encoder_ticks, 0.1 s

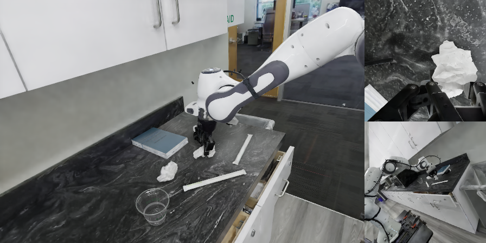R joints 0 52 6 -77 -6 135 -48, 775 52 31, 14 1 -99, -80 59 -11, 37. Camera 306 659 562, 62 -65 -45, -75 -65 -11
2043,2635,2113,1176,1978,3588,1504,37

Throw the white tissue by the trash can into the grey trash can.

2041,2620,2114,1172,1980,3575,1503,0
